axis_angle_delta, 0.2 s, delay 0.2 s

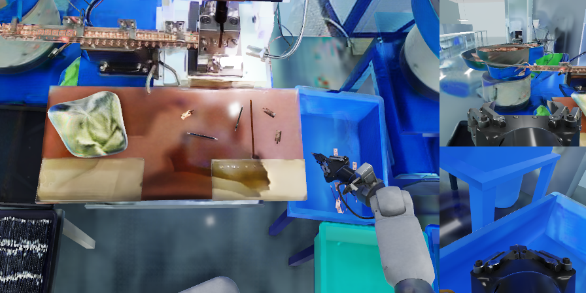R 433 -572 -234, 81 18 -56, 32 -94 15, 0. L 534 307 158, 92 -29 -26, -31 -95 -1, 88. Camera 146 -63 866, 34 -20 -92, -37 -93 7

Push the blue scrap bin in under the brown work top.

right position: 0.9 1.0 -5.2; rotation: 0.67 0.63 -0.38 0.6
